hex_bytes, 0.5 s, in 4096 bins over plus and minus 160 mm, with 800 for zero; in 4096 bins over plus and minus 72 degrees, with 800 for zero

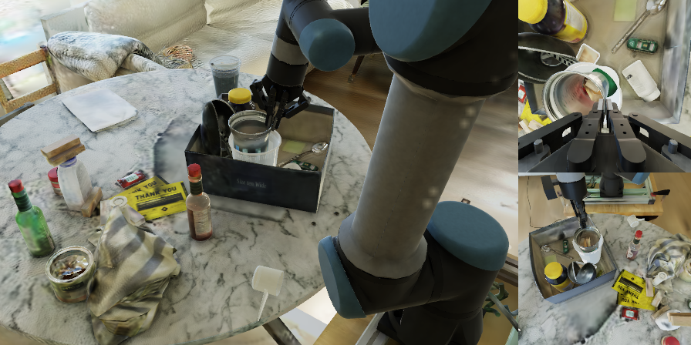R 29 524 831, -19 98 6, 94 20 -28, 4. Camera 715, 0 62 78, 100 0 0

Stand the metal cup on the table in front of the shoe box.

7F97C16DE800800800F5D
